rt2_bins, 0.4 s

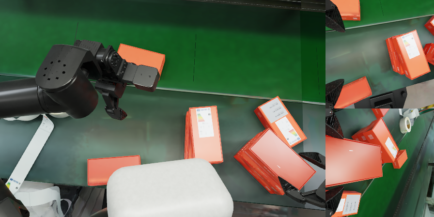R 251 -353 216, 52 63 -57, 77 -63 0, 92. L 369 115 307, -5 -25 -97, -98 21 0, 91. Camera 116 1 1126, 28 3 -96, 11 -99 0

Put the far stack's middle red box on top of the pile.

0 114 111 158 128 129 128 0 128 128 128 128 128 128 0
